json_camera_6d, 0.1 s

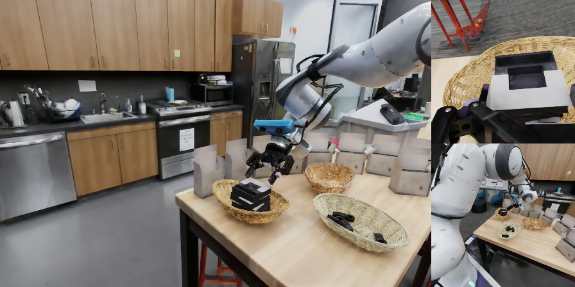R 126 111 711, -57 70 -42, -65 -7 76, 88. Camera 423, 1 -95 -31
{"arm": {"position": [0.126, 0.111, 0.711], "rotation": [-0.500, -0.709, -0.497, -0.649, -0.074, 0.757], "gripper": 0.088}}

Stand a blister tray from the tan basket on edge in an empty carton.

{"arm": {"position": [0.127, 0.112, 0.711], "rotation": [-0.503, -0.701, -0.506, -0.653, -0.075, 0.753], "gripper": 0.087}}
